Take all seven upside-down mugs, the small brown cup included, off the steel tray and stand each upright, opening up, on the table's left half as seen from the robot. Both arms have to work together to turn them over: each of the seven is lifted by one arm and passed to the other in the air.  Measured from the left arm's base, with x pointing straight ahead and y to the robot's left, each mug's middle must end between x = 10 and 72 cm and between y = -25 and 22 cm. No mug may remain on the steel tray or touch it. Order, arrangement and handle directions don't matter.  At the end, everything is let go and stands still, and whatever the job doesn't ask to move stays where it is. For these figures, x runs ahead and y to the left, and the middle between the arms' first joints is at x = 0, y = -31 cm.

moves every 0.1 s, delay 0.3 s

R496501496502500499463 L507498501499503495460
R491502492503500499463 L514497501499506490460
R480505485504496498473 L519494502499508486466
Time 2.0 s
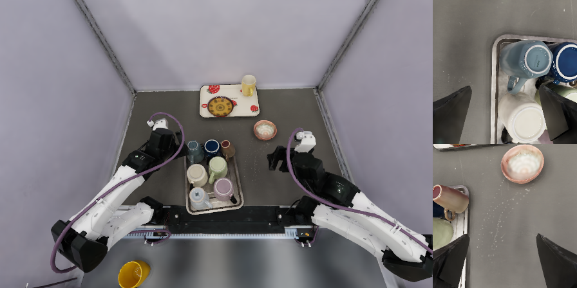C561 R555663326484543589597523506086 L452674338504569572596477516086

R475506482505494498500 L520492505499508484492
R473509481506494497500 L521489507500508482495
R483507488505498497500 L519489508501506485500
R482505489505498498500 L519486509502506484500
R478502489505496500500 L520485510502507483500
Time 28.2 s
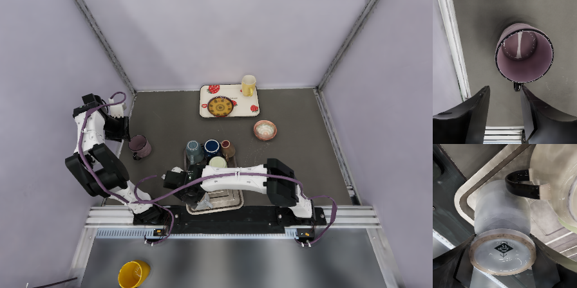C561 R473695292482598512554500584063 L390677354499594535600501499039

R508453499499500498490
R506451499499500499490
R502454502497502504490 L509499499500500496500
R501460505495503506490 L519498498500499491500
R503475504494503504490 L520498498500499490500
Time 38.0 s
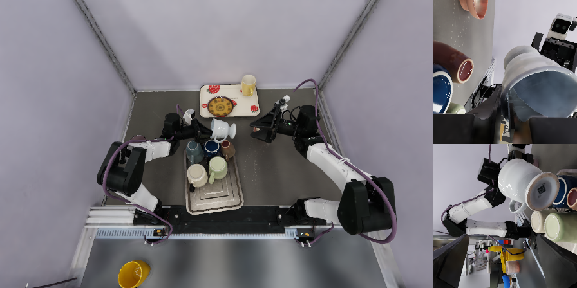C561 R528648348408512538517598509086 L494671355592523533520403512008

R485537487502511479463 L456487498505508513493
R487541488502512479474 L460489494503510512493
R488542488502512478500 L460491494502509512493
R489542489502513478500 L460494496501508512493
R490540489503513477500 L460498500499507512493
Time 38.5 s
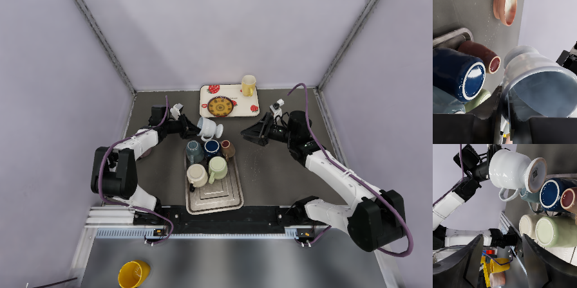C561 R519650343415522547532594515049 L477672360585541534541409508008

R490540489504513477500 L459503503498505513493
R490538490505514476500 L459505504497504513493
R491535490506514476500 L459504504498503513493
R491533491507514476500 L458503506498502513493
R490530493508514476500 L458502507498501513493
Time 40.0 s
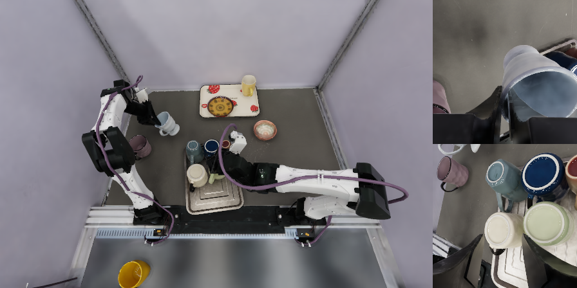C561 R489665322452546574581555519049 L425676375543584533590456497008

R500526488511512473500 L456505514500498514493
R501526487511511472500 L456507515501497514493
R503524489511510472500 L460508513501497512493
R501524488512510471500 L462512516502497511493
R499523486514510469500 L463516523504497510493
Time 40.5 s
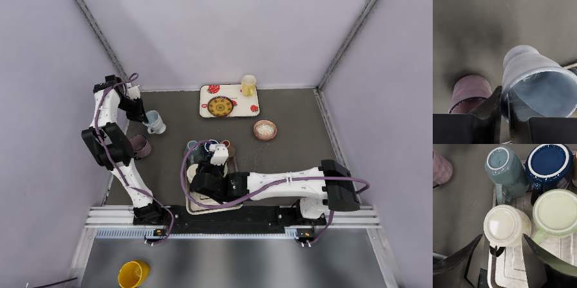C561 R479670315468548581592537514049 L408679381524591533597476497008

R505519491513508473500 L472513520504497507493
R507519491512507474500 L479518522504497504493
R510516493512506475500 L484522522505497502493
R500509495511505481500 L488524521505497500493
R499513494510502483500 L491526518504497499493
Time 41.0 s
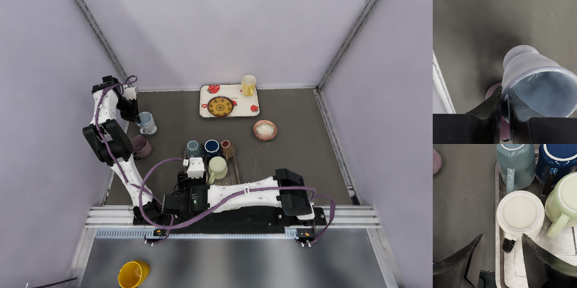C561 R467676308484547587598519508049 L396686385510594532599490497008

R511513497509501483500 L495521510502496498493
R516507502508500485500 L498518503501496497493
R518504504508500487500 L499513499500496497493
R517503504508500487500 L500509499500496497493
R516503504508499488500 L499505500501496497493
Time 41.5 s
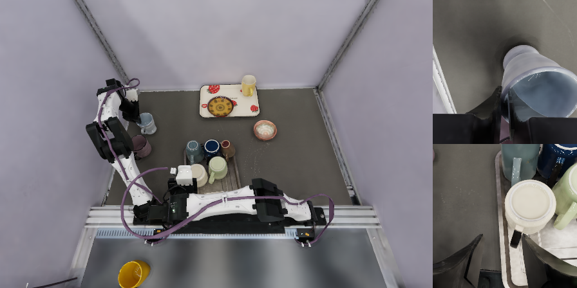C561 R461679305492546588599512503049 L393693390508594534600493496008

R515503504508499488500 L499504501501496497493
R513505503507499489500 L500504501501496497533
R512507501505499489500 L500504500501496497533
R509508500503499491500 L502499494499497496528
R506507500501500494500 L505493487497497495500
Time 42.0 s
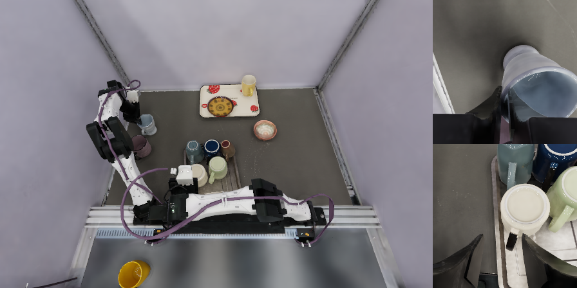C561 R463677306494543590600509503049 L393695390508594534600493497009

R504503500 L508478482496498496500
L510466479496499496500
L511457479497500497500
L508458486
L507458490
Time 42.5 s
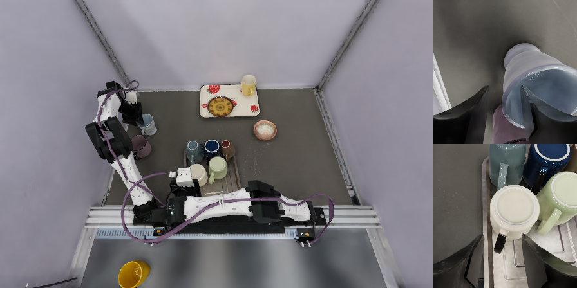C561 R466679306497540592600499504049 L393695388509594532600491500040

L506463491502500499500
L506466491
L505468492
L505469493
L505471494
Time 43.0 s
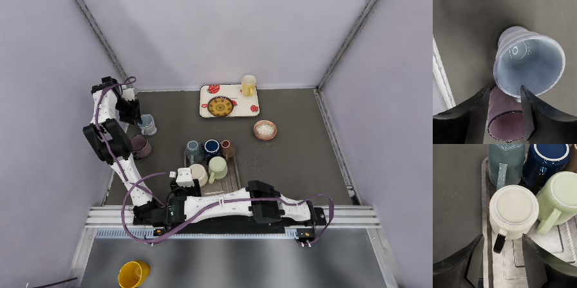C561 R466679306497540592600499504049 L394686385509595530600490500040

L504473495503500499500
L503474496504500500500
L503473498505500500500
L502473499505500500500
L503476499505500500500
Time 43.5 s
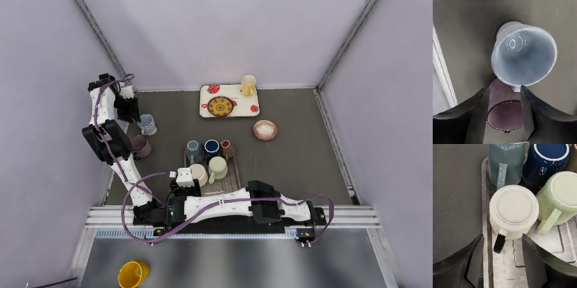C561 R466679306497540592600499504049 L395682384509595530600490500040

L503479499504500500500
L503482498
L503483498
L503483498
L503483498
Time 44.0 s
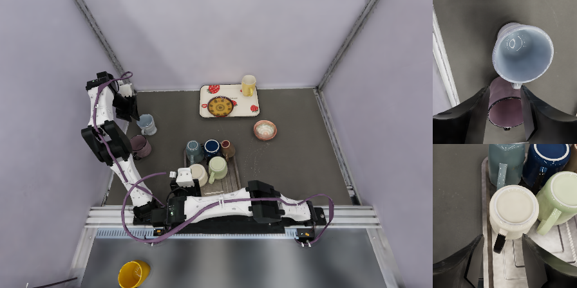C561 R466679306497540592600499504049 L394679384508594533600491500040

L503484498
L502488499
L502494499
hold
L500504499
L500505500
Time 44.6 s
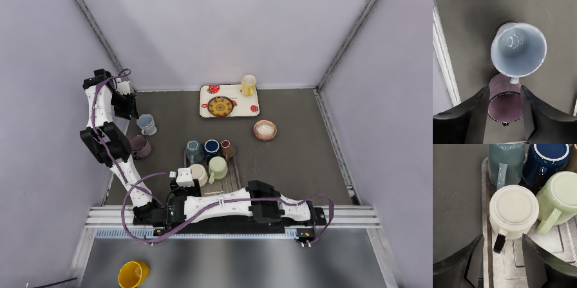C561 R466679306497540592600499504049 L395674384508593536600491499040

L500504500
L499504500
L500504500
L500504500
L500504500
L499504500
L500504500
R499503500 L500504500
R499507500 L500504500
R498517500 L500504500
R498526500500501500500 L500504500
R500536500 L500503500
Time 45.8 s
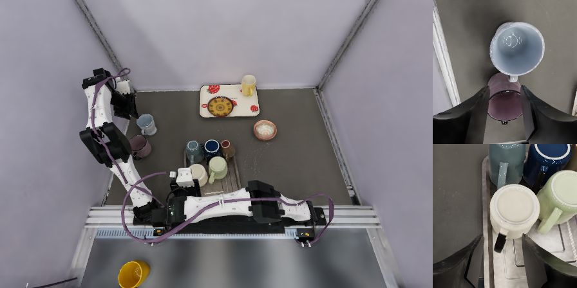C561 R465680306497540591600500504049 L395674384509593536600491499040

R501542500 L500503500
R502544500501501497500 L500503500
R502542501 L500503500
R501535501 L499503500
R502530501 L500503501
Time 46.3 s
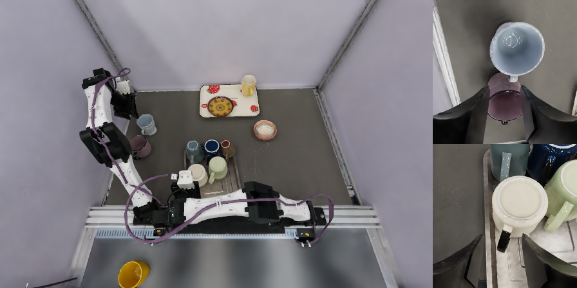C561 R465687306496540591600502503049 L395674384509593536600491499040

R502523502 L499502501
R503519502 L499502501
R504516502 L499502501
R505514502
R506513502501501497500
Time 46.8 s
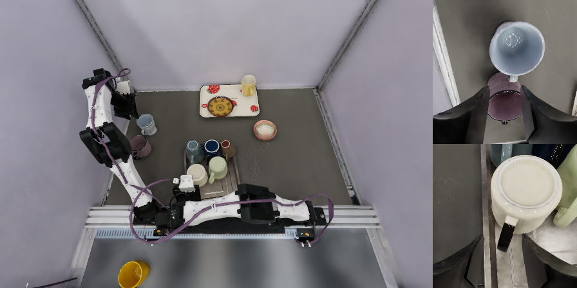C561 R464695305497540591600502503049 L395674383509593535600491499040

R506513502501501496500
R508512503501501496500
R510511504501500496500
R513508505501500496493
R514505506500500497493
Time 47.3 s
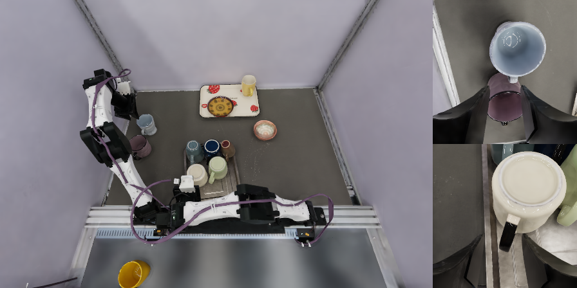C561 R463697305496540591600504502049 L395675383509593535600491500040

R513497506500500500489
R512492507500500501494
R509486506500500502486
R506482505500499503489
R504483504500499502466
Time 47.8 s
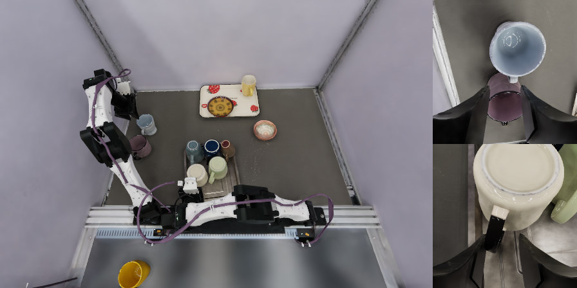C561 R468703306499540592600498502039 L395675383509593535600491500040

R504485503500499501473
R502486503500499501484
R502486503501499500488
R502486503501499500488
R502486503501499500488
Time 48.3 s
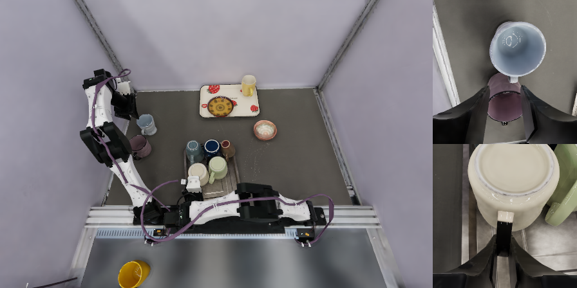C561 R470703307498541591600500502014 L395675383509593535600491500040

R505481503501500498490
R507475502501500497490
R507462502502500497490
R505448503503500497490
R502447504504500499490
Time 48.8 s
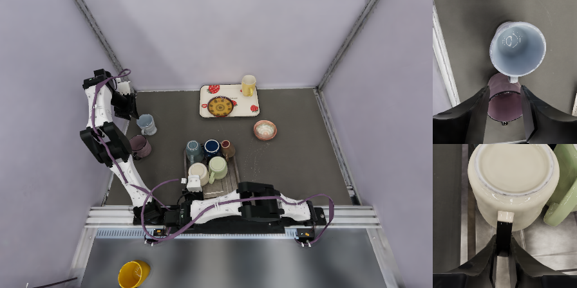C561 R470702307498542591600499503014 L395675383509593535600491500040

R499440505505500502490
R498438506506500504490
R497441506506500505490
R496439508505500512490 L508499499500500496500
R496438511505500517490 L516498498501500492500
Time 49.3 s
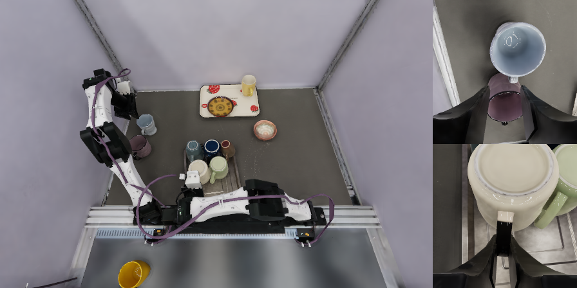C561 R472692307499545589600496502014 L395674384509593535600491500040

R499442514505500522490 L530495494501500485500
R501450516505500526490 L543493489501500479500
R500466514505501522490 L542493487500500480500
R499473514505501522490 L548487484501500479500
R498476514505501524490 L552480484503500479500
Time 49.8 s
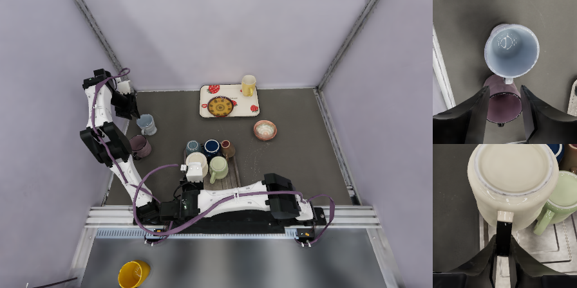C561 R472675308492544589599511503014 L398675384514592536599485500040

R500480513505501522490 L550479484503501480500
R502472514504501526490 L553478485503501479500
R501467515504502530490 L556480486504502477500
R502470515503502528490 L551485485502501479500
R503470516503502528490 L553483484502501477500
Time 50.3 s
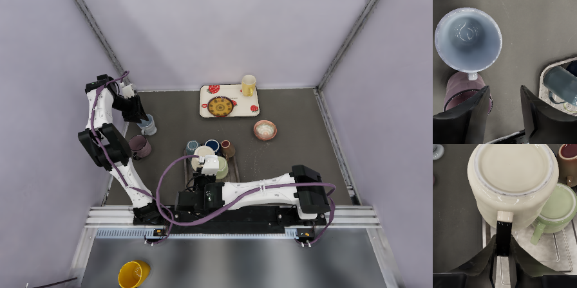C561 R478671313485542590596528503014 L410674379533587535593464503040

R502469516503502530490 L554480485503501477500
R500474513502501527490 L549482485503501479500
R501472513502501529490 L552480484503502478500
R501469514502501531490 L553479485504501476500
R500472512502501528490 L548482486503501478500
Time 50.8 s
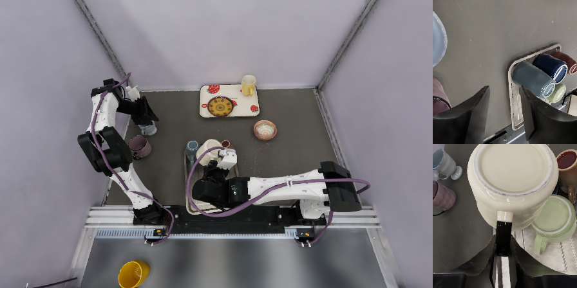C561 R486666318476537590587549503014 L425671375552578536583444503040

R501469513502501530490 L550480485503502477500
R500466514502500532490 L552478486504502476500
R499470512501500529490 L546481486503502478500
R501468513501500530490 L549478485504502477500
R500465513501499533490 L549475487505501476500
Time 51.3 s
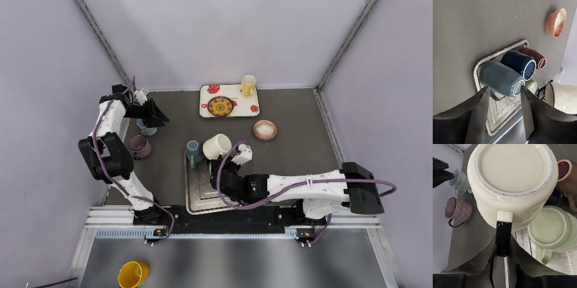C561 R493663323470531590574567501014 L439668371567564538568427503040

R499468510501499531490 L544478487504502478500
R500467511501499532490 L546475486505502477500
R499463511501498534490 L546472487506502476500
R498464510501498533490 L542476485505503478500
R501463511502498535490 L544472483506504478500
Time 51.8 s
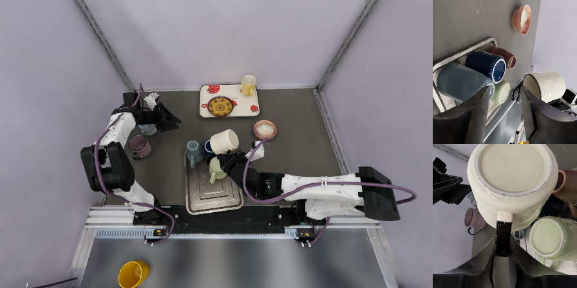C561 R500660328467525591559581500014 L455665367579546540549413503040

R501460511502498536490 L543471482507503477500
R500461510502497535490 L540475479506503479500
R502460511503498535490 L539477477505504480500
R501459510503497534490 L534477480506503482500
R500460509504497532490 L530481480505502484500
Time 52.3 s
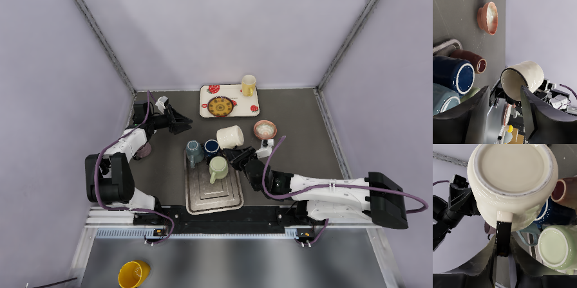C561 R506659332464519591541591497014 L469661363587525541527404502040

R496461505504497528490 L521486485504501488500
R494461504505496526490 L516491489503499491500
R495462503505496524490 L513497492501499493500
R496463504505497523490 L514505491499499494500
R497464504505498522490 L514509491498499495500
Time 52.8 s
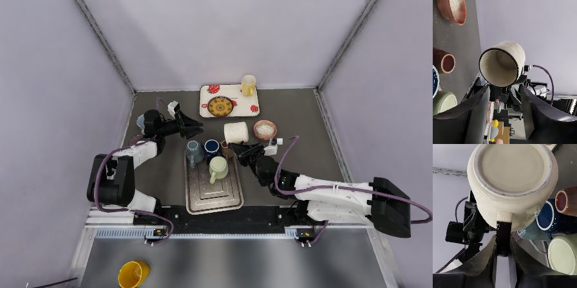C561 R512657337464514592523597495014 L481656356593507537508400499040

R495463502506497521490 L511508492498499497500
R494465502506497519490 L508508493498499498500
R495466502506498518490 L506508494
R495466502506498517490 L507512493497499499500
R495467502506498517490 L507514492496500500500
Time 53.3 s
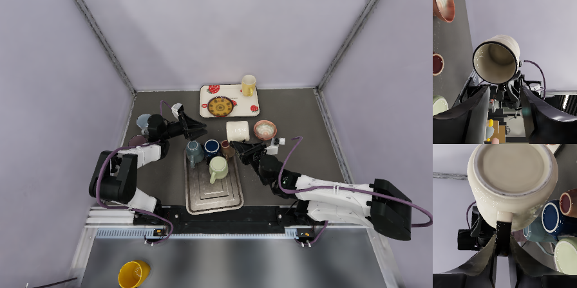C561 R514656338463512592516599494014 L485656354593502536503400499040

R494467501506498517490 L506513493497500500500
R493466500506497516490 L504510495
R492466500506497516490 L503509495
R492466500506497516490 L503508495
R491467500506497516490 L503508495
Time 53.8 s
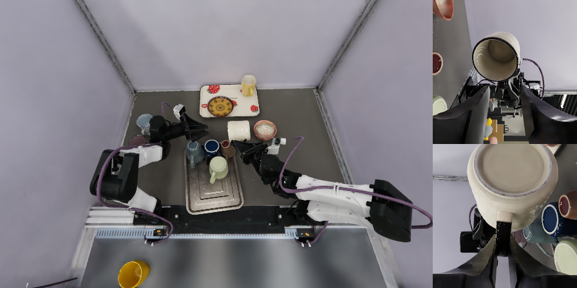C561 R515657339464511593515599494014 L486657353594502535502400500040

R492468500506498515490 L503508495
R493470500506498513490 L503507495
R495475501505499510490 L501504498
R496480502504499508490
R497484502503500506490
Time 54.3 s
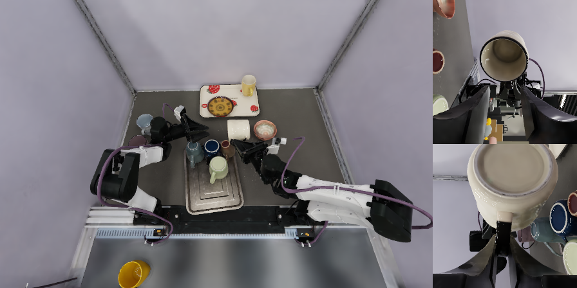C561 R514654339462508592508600495014 L487658352594502535502400501040

R497487501503500504490
R498490501502500502490
R499492501
R501496501
hold
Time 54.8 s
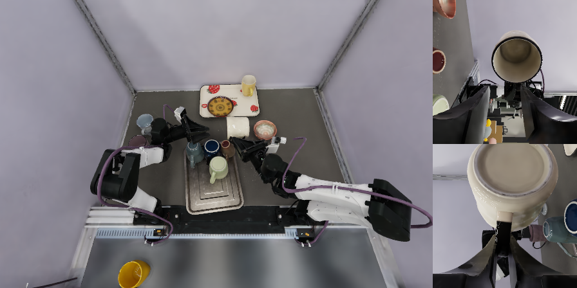C561 R513650339461502592501600498014 L487659352593502536502400501040

R501502500
R501502499
R501502499
R501502500
R501503500
R501503500
R500502499
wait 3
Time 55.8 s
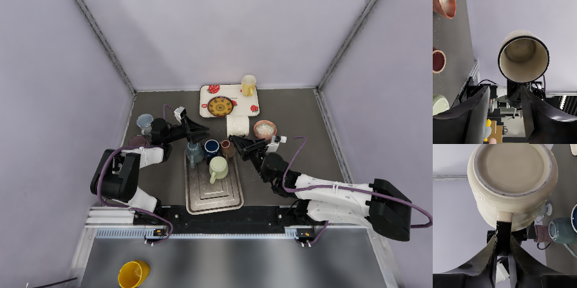C561 R513648339461501592500600499014 L487659352593502536502400501040

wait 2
L507500502500498499500
L513500505501497499500
L527503506501498498500
L537506507501498498500
L531503508501498498500
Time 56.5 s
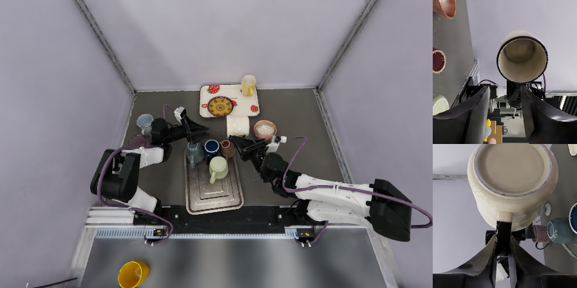C561 R513648339461501592501600499014 L487659352593502536502400502040

L532497509503497498500
L534489512505497497500
L537486512506497497500
L539487508505499497500
L528486506505499498500
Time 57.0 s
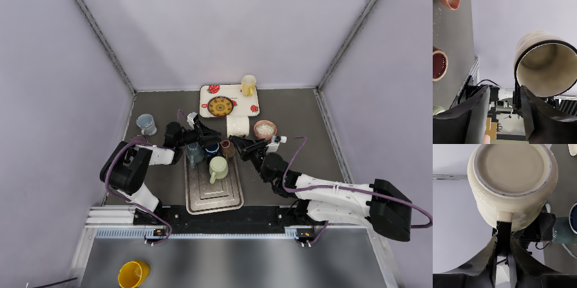C561 R513648339461501592501600499014 L500666350594505534503400507040

L519485507505499498500
L511486507505499498500
L507488508504499498500
L505490508504498498500
L504490508504499498500
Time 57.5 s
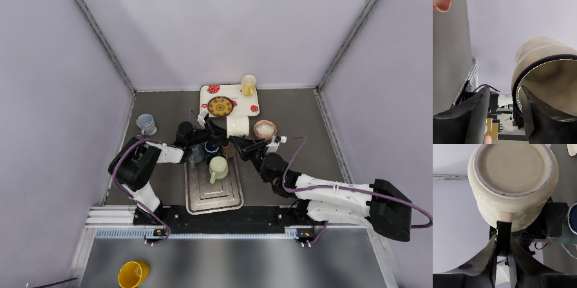C561 R513649339461502592502600499014 L511665350594504533502400506040

L504488507504499498500
L504487507504499498500
L503489505504499498460
L502493503503499499460
L501497501502500500474
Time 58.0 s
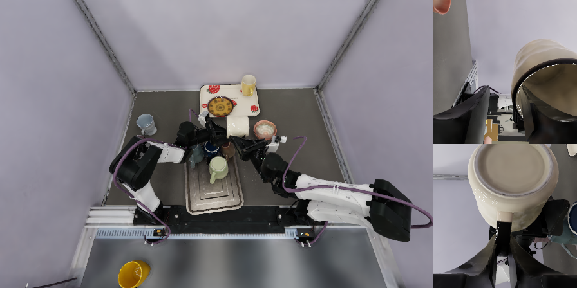C561 R513649339461502592502600499014 L512665351594503533502400505040

L500500500502500500493
L500500500502500501493
L500500500502500501493
R501499500500500501536
R501499500500500501536
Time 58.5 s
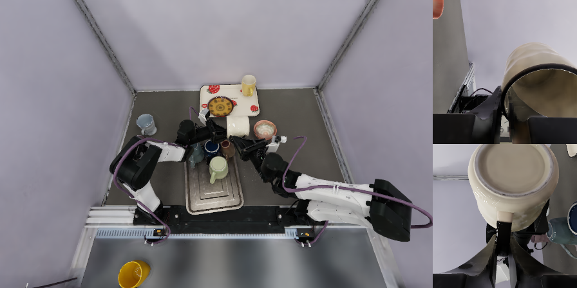C561 R513649339461502592502600499014 L512662352594501534500400504008

R504501497500501500531 L494503497501502502493
R505514494497502496500 L487503494500503502493
R509515487497503495500 L474508491498504506493
R513516480497503495500 L462513487497504510493
R518516479497505495500 L453517487496503512493
R521516482497506494500 L448522485494501515493
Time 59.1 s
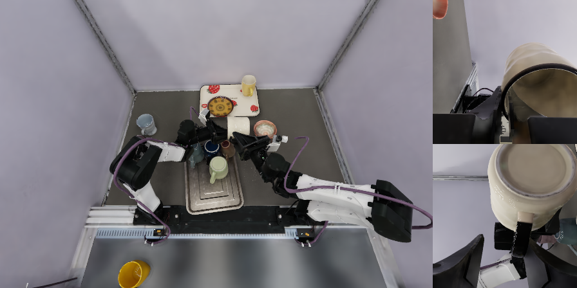C561 R513646338461499592498600501049 L512664351594503533502400503007

R519518484497507493500 L449528481492501517493
R515528483496505489500 L451528473490503518493
R507545488494504483500 L466513471493506512493
R500557492493503476500 L467503469496508510493
R494563494492502470500 L465501467496508511493
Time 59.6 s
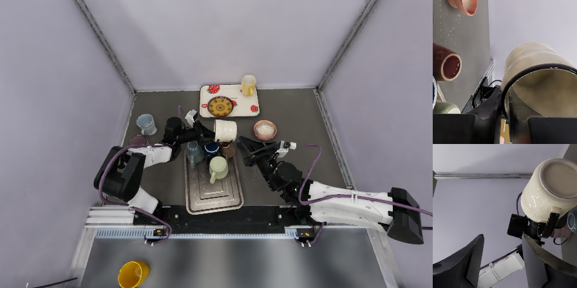C561 R518637329462491592489599504049 L496669350592519535519402505007

R490564492493501467500 L460499467496508512493
R484565495493501463500 L457492469498508512493
R481561499493501461500 L458487469500509512493
R480558502494501461500 L462487468499509510493
R480557503494501460500 L462489466498508510493
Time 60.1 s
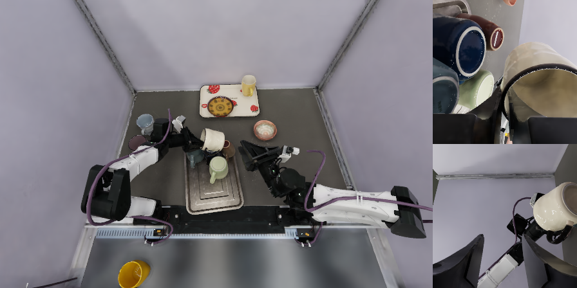C561 R518638325463494593491600503049 L481675344585540534540409507007

R482558503494501459500 L461490467498507511493
R485555503495501461500 L464490471498506510493
R485555503495501461500 L462491473498505511493
R487558502494501459500 L462493473497504512493
R489556501494502460500 L465494474497503511493
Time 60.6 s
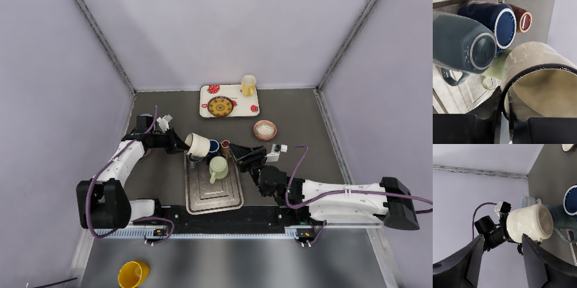C561 R509645327464506593515599499049 L463674340576557532560420501007

R490555501495502460500 L464495475496502511493
R493556501495502459500 L464496475496501511493
R495556502495502459500 L465495477496500510493
R496555501495502459500 L465496477496500510493
R498555501495502459500 L465497477496500510493
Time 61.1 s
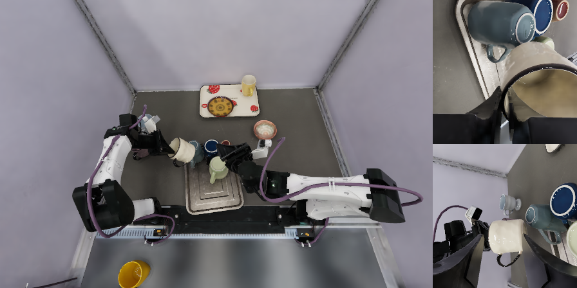C561 R499649329467517593537593496049 L446675336561572533577436495007

R500554500496502459500 L467497477495499510493
R501554500496502458500 L466498478495499510493
R503553499496502458500 L466499478496499511493
R504551499496502458500 L467499479496498510493
R506551499496502458500 L466500479496498511493
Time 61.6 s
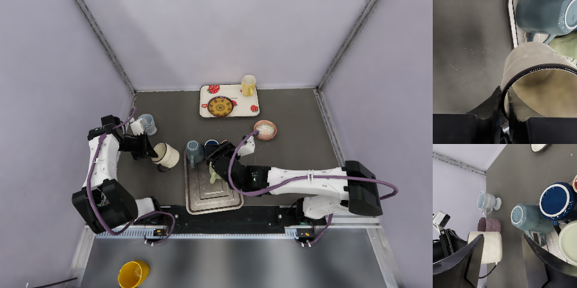C561 R490655332473527592556582493049 L428676332544583535589456494007

R507550499496502457500 L465499479497498511493
R510549499497502457500 L466498481498497511493
R511548499497502457500 L465499481498497511493
R512547498497502456500 L464499483499497512493
R514545498497502457500 L465499485501497512493
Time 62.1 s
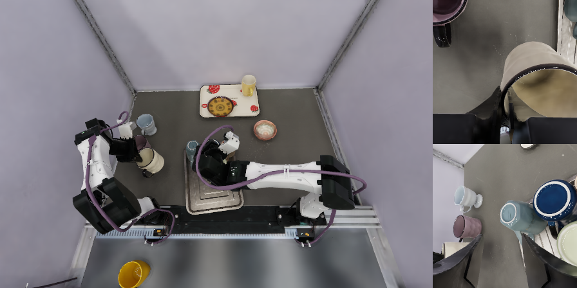C561 R481660334481535592573567489049 L411677328525590535597476493007

R512545499497501454500 L464503487502496513493
R511546499497501451500 L464508489503496513493
R507544500497502449500 L471519490503496511493
R507545500497502448500 L479530490502495507493
R512543498497501451500 L492538491501496502493
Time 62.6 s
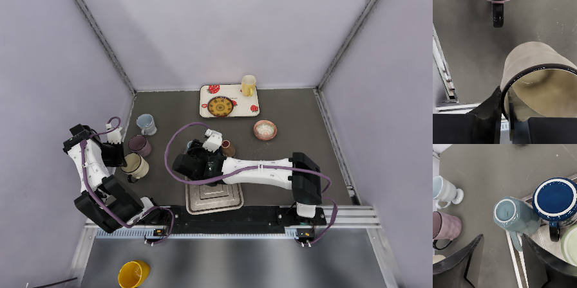C561 R472666337491541591586549487049 L395679324506593536600496495007

R517538497498501455500 L499541494501496499493
R521531496499501463500 L504538495501496497493
R520524497501501470500 L507535494500495496493
R526522495501501473500 L508526493500495495493
R528520494501501475500 L510520492499495494493
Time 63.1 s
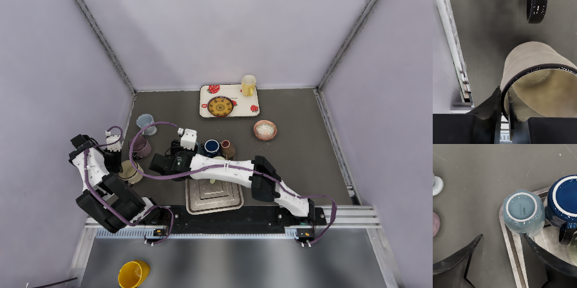C561 R459674340503546589596524485049 L387690322496593536600506495007

R529521494501500476500 L509513493499495494493
R528521494501500477500 L509510493499495494493
R528522494501500477500 L510510493499495494493
R528522494501500477500 L510510493499495494493
R527522494501500477500 L510510493499495494533
